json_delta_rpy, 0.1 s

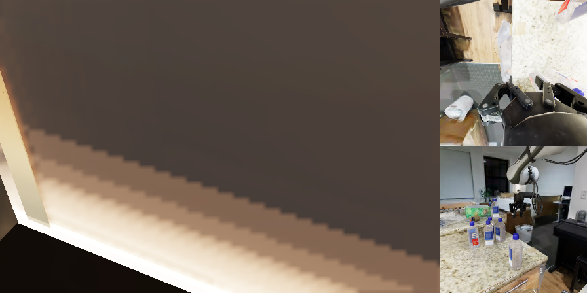R 588 -32 194, 4 1 -100, -3 100 1, 65. Camera 129 945 849, 31 -68 -66, -91 -41 0

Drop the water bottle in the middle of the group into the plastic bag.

{"arm": {"position": {"x": 8.1, "y": 11.1, "z": 1.9}, "rotation": {"roll": 0.1, "pitch": -0.4, "yaw": 0.0}}}
